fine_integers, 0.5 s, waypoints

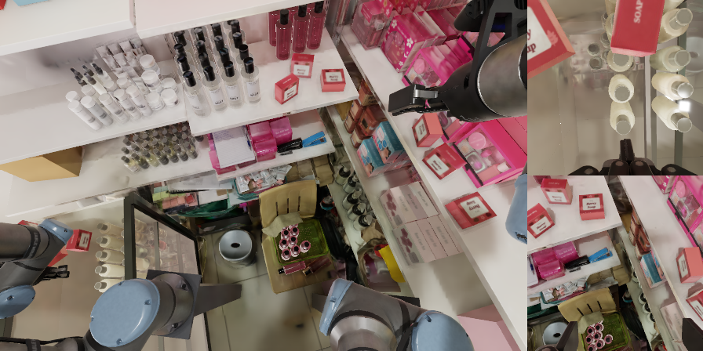R 374 -227 591, 48 1 -88, 2 -100 -1, 88. L 38 731 69, 0 -1 -100, 31 -95 1, 0. Camera 77 2 937, 41 8 -91, 10 -99 -5
37417,-22682,59069,-30349,-280,-7727,8760,3770,73120,6902,30971,4893,-6,0

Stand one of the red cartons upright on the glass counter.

37416,-22682,59069,-30349,-280,-7727,8760,15911,75835,11707,31243,2477,113,6202
